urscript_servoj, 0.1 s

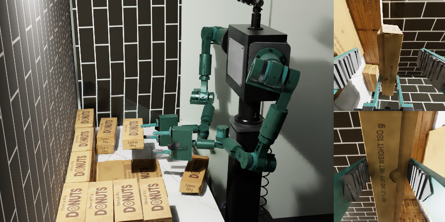R joints -83 102 38 -55 79 -69 25, 445 -64 200, 100 2 0, 0 2 -100, 50. L joints 75 94 -19 -77 -102 -71 -5, 396 69 202, 97 -24 -1, 1 0 100, 80. Camera 523 1712 954, -10 -93 -34, -99 11 0
servoj([-1.4553, 1.7789, 0.6618, -0.9562, 1.3824, -1.2087, 0.4408]) # right
rq_move(96) # right
servoj([1.3012, 1.6361, -0.3373, -1.3469, -1.7860, -1.2404, -0.0919]) # left
rq_move(0) # left

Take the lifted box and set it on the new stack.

servoj([-1.4953, 1.7373, 0.7764, -1.0118, 1.2717, -1.1164, 0.5601]) # right
rq_move(131) # right
rq_move(3) # left
